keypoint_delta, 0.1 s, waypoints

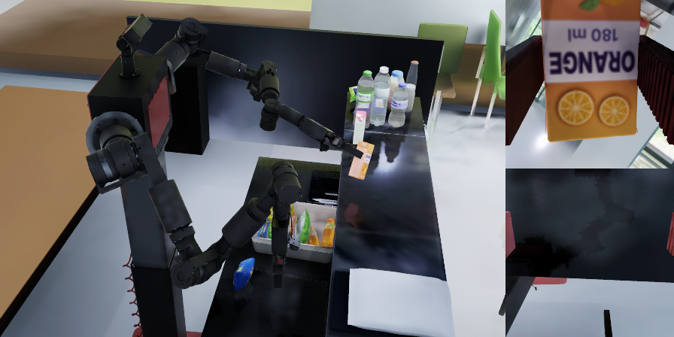R 76 1134 1120, 1 100 1, -14 1 -99, 86. L 353 975 1505, 79 20 -57, 39 55 74, 50. Camera 1513, 0 56 83, 100 0 0

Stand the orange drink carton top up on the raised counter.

R500500500500500501500500501 L501513471494469470475508484
